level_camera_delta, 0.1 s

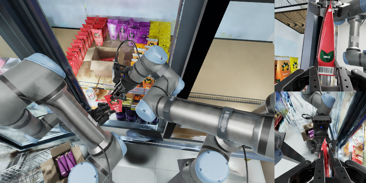R -125 663 427, -63 77 -7, -12 0 99, 11. L -139 780 424, 91 -38 17, 14 -9 -99, 30. Camera 928, -1 83 56, 100 2 0

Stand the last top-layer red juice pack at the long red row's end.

R500500500500500500489 L500500500500500500540
